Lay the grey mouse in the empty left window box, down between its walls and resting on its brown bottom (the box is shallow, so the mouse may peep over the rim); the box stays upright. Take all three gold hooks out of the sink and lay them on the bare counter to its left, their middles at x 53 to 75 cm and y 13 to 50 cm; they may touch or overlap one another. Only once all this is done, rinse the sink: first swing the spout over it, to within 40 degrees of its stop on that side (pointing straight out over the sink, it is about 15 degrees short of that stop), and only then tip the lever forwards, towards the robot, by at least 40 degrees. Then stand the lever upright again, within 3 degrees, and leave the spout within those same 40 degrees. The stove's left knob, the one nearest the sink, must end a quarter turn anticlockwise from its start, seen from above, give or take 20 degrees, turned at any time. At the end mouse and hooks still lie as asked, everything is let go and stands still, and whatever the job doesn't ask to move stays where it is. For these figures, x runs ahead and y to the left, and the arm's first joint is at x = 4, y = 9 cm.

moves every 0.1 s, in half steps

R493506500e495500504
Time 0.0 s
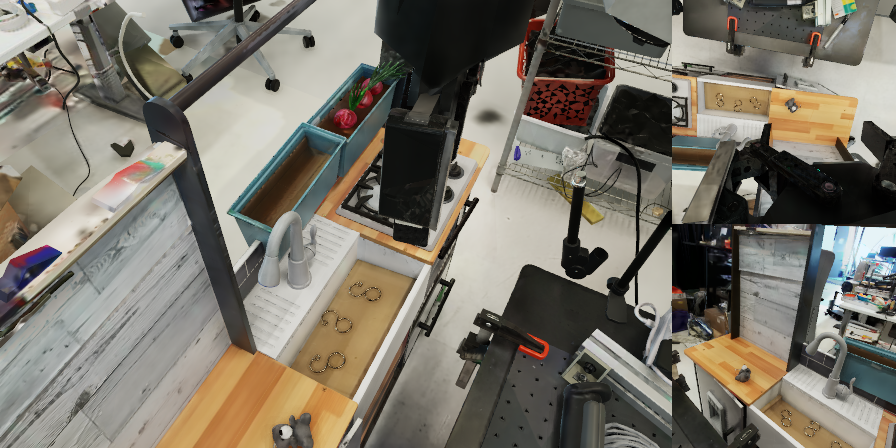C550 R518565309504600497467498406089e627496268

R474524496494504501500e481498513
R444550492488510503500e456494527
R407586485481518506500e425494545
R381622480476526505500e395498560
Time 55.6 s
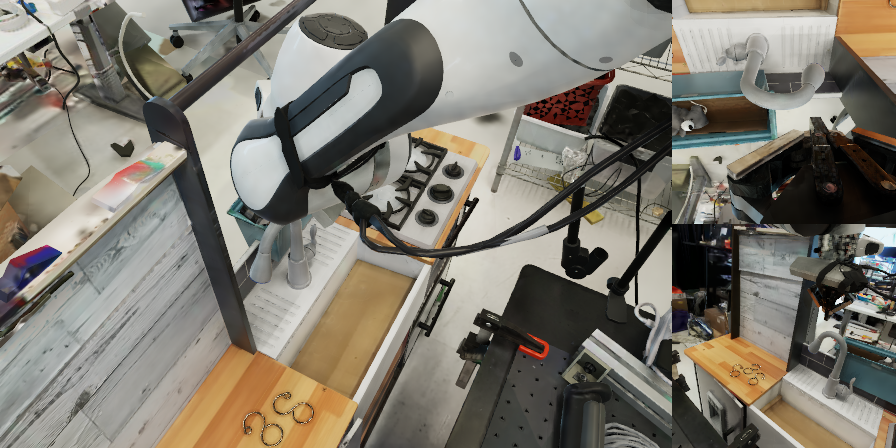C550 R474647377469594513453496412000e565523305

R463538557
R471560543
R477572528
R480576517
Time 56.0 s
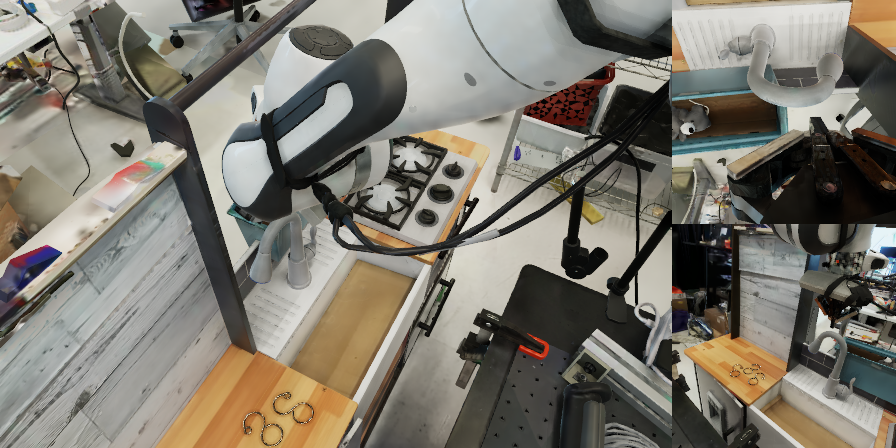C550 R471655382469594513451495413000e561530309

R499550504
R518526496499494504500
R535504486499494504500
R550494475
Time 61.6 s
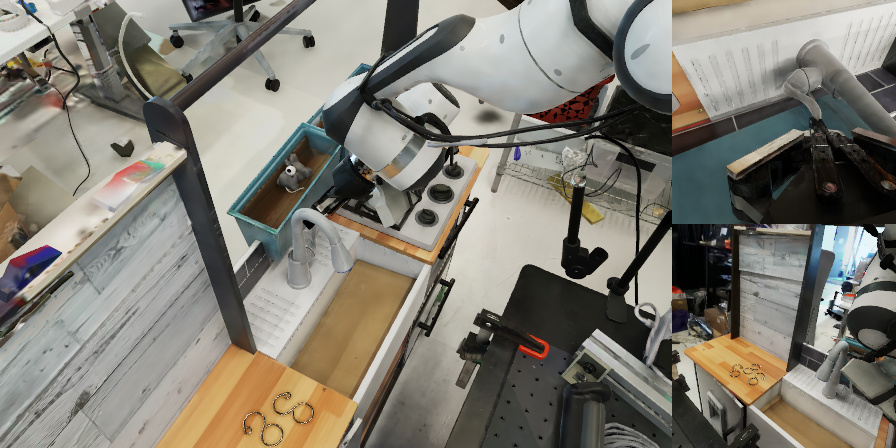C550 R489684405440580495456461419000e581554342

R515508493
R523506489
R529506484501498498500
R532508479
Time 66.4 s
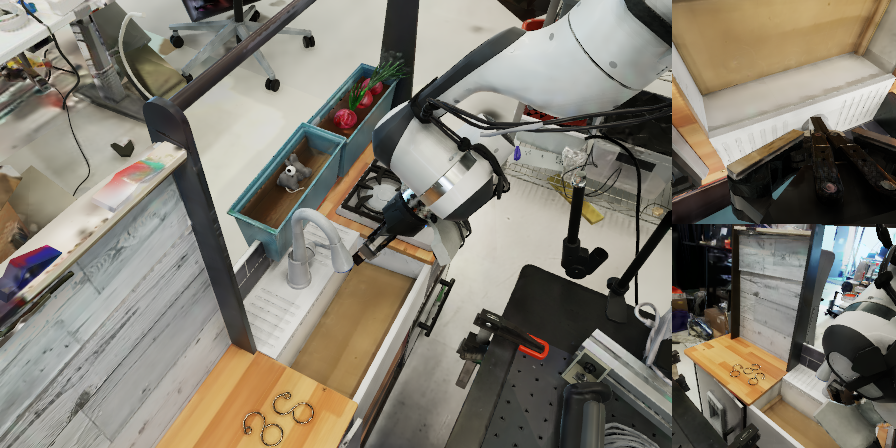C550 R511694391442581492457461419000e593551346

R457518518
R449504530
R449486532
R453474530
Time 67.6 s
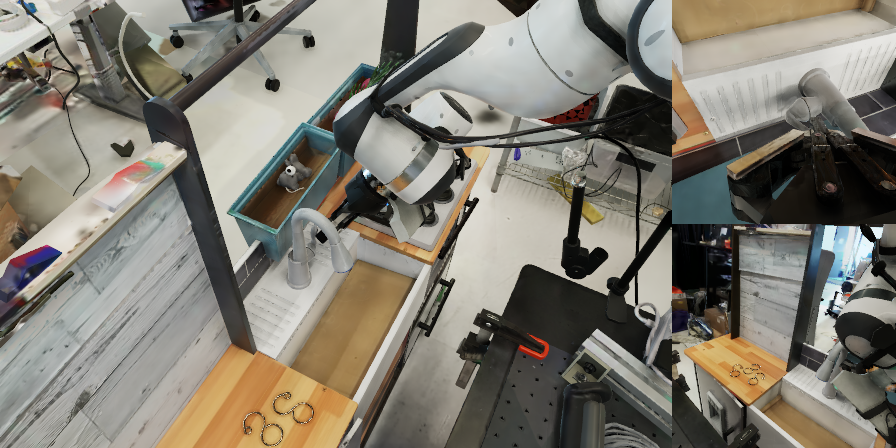C550 R495688400442581494457463418000e583553343

R487498508496498495500
R484500508
R483498510
R480498510
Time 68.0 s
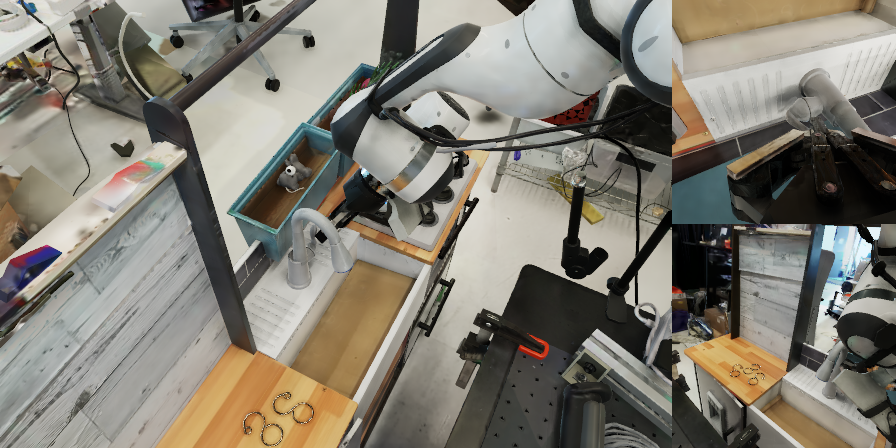C550 R495688400443582493457463418000e582553343

R480496510
R481496509
R504490501
R527484493
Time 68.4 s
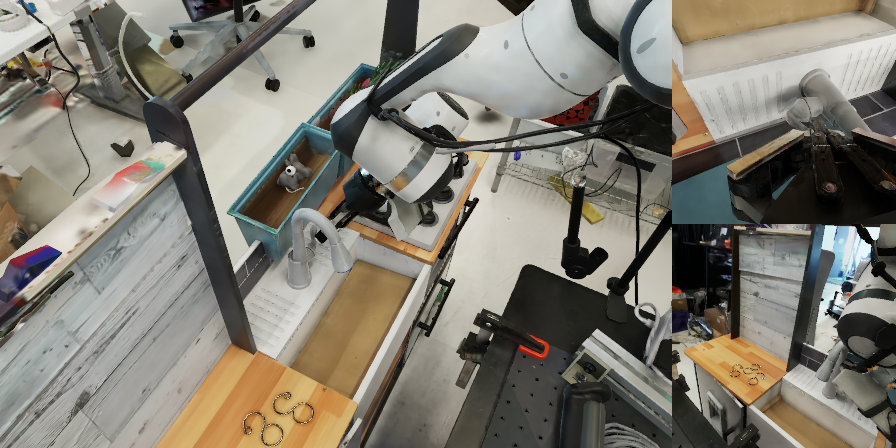C550 R495688400443582493457463418000e582553342

R562460500497498490500
R595438505496494482500
R609408510493490473500
R611386511489488467500
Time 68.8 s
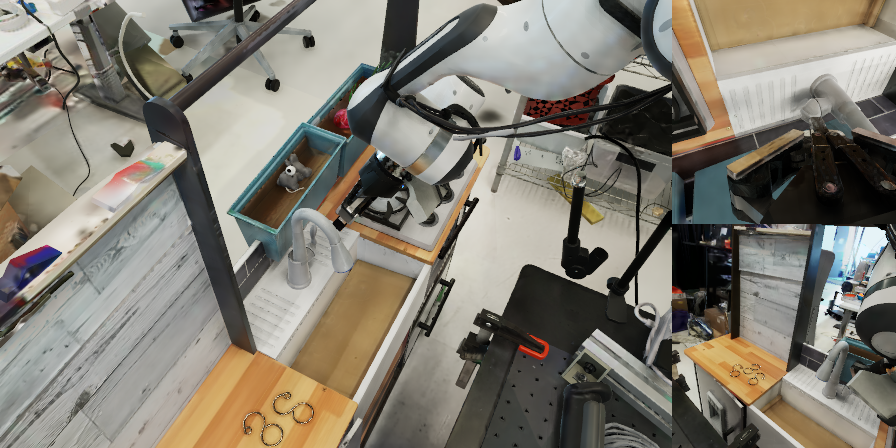C550 R503684404446584493457465417000e584548342

R591380504489490465540
R571386495490492466540
R546424481492496474540
R532462474494498481540
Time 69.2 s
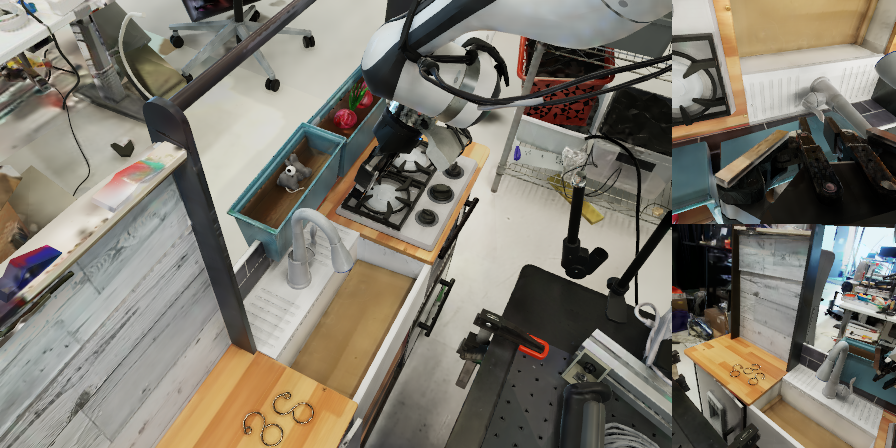C550 R512666408458590488457468415027e584535335

R527490473493500485540
R526504477494500488540
R526504482495500489540
R521500485494502491538
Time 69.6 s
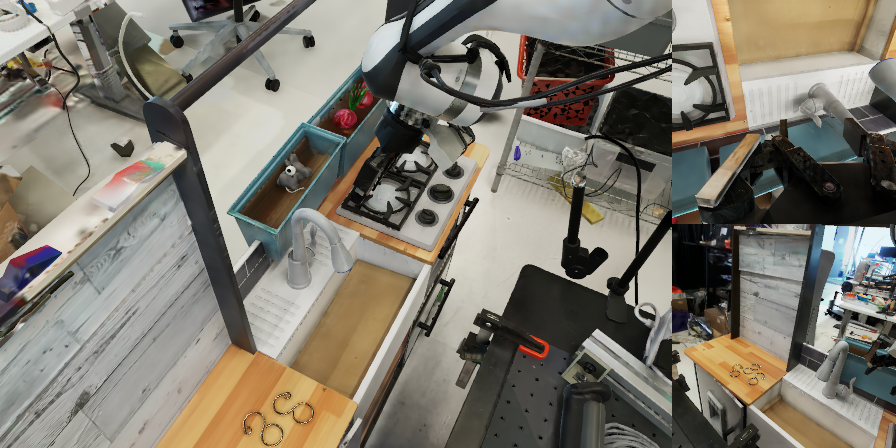C550 R514666406461591487456469416065e584534334

R515496489496502492529
R507494490498500496519
R505492494500500497510
R501494496
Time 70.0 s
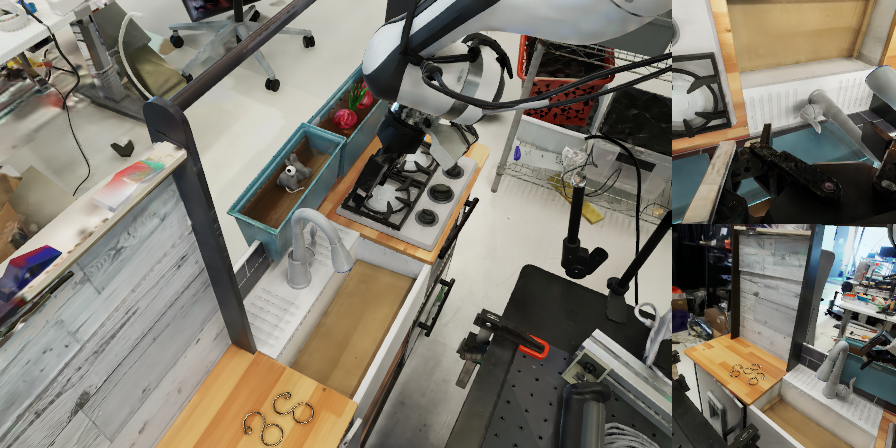C550 R515666405463592486455469416089e583533333

hold
hold
hold
hold
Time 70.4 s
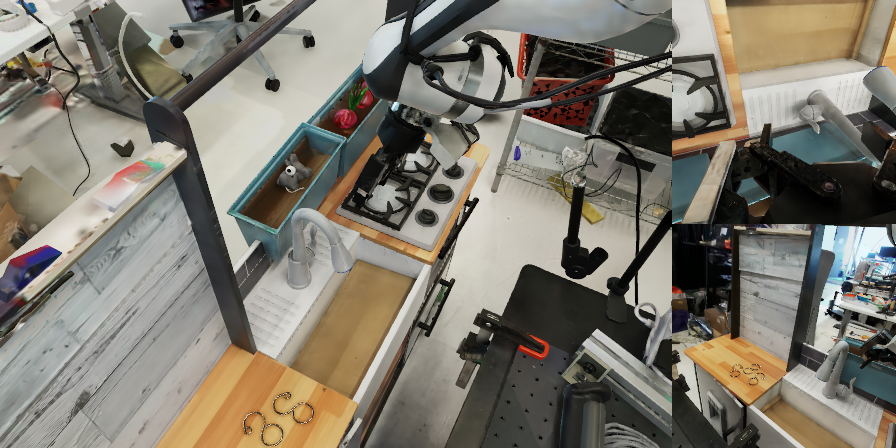C550 R516665405464592485455469416089e583532332

hold
hold
hold
hold
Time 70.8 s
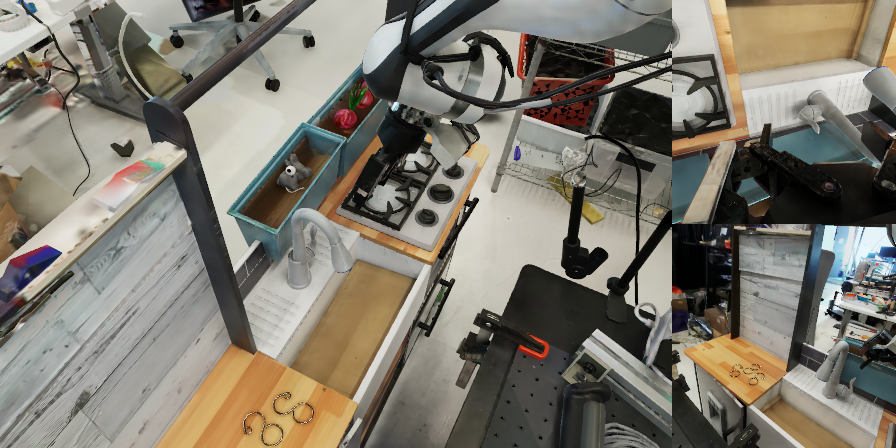C550 R516665405464592485455469416089e583532332

hold
hold
hold
hold
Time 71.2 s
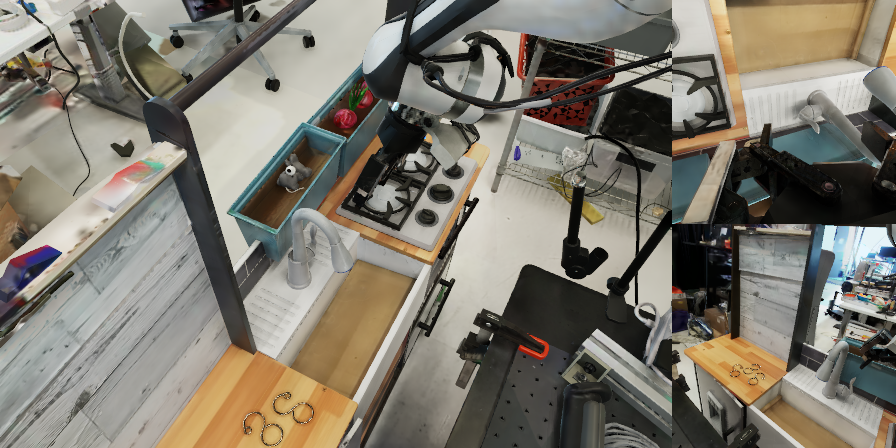C550 R516665405464592485455469416089e583532332

hold
hold
hold
hold
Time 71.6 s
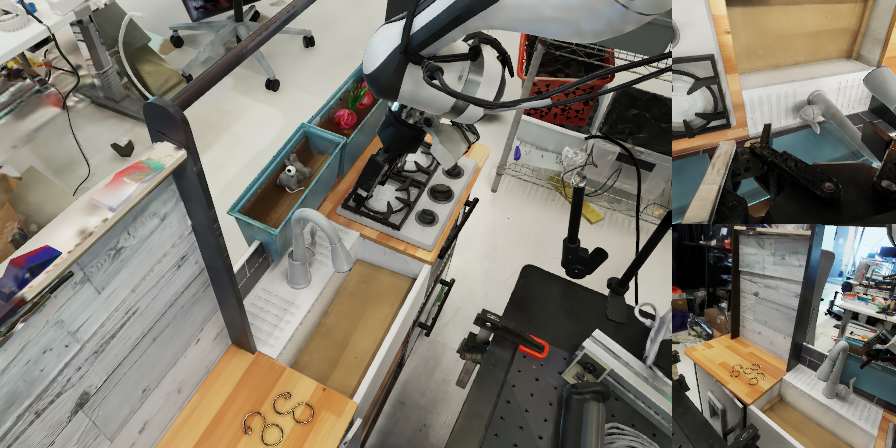C550 R516665405464592485455469416089e583532332

done
